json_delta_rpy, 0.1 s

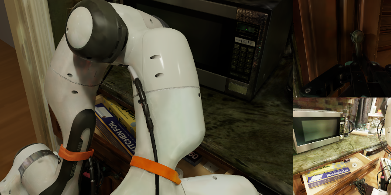R 374 226 -128, 73 -55 -41, -33 25 -91, 12. Camera -357 15 671, 81 10 -57, 12 -99 0

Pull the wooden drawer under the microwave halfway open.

{"arm": {"position": {"x": -4.9, "y": 3.6, "z": 0.0}, "grip": 0.00}}
